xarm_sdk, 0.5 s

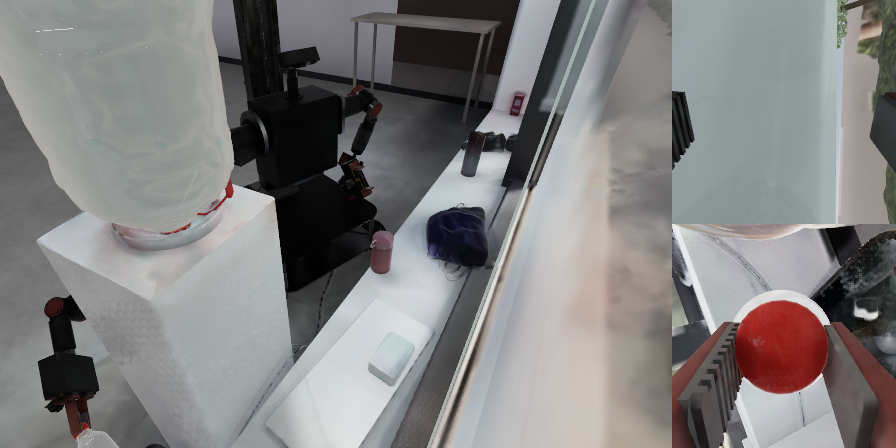R 467 -935 396, 88 -16 -45, -41 24 -88, 30. L 352 40 617, 79 -35 50, 56 10 -82, 69. Camera 1113 -736 1239, -61 51 -60, 64 76 0
right.set_servo_cartesian([466.6, -934.8, 395.7, -117.3, 8.3, -104.4])
right.set_gripper_position(361)
left.set_servo_cartesian([351.5, 40.5, 617.0, -58.7, 15.9, -104.5])
left.set_gripper_position(841)

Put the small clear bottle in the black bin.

right.set_servo_cartesian([498.4, -910.1, 305.6, -132.4, -8.9, -97.9])
right.set_gripper_position(182)
left.set_servo_cartesian([351.7, 40.3, 616.8, -58.7, 15.9, -104.5])
left.set_gripper_position(850)
